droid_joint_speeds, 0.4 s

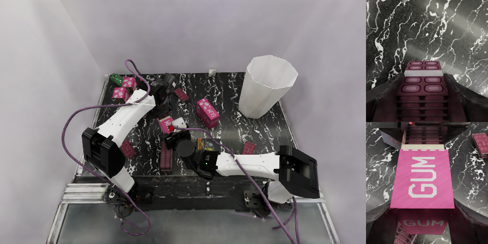R joints 75 97 58 27 44 8, 233 119 207, 85 50 -15, 51 -86 1, 54. L joints -29 96 93 -68 -24 -54, 334 180 194, 43 24 -87, 51 -86 2, 48. Camera -103 45 850, 51 4 -86, 3 -100 -2

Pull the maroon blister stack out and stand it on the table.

[0.05, -0.06, -0.05, -0.02, 0.03, 0.00, 0.85, 0.05, 0.05, 0.05, 0.01, 0.02, 0.05, 0.96]
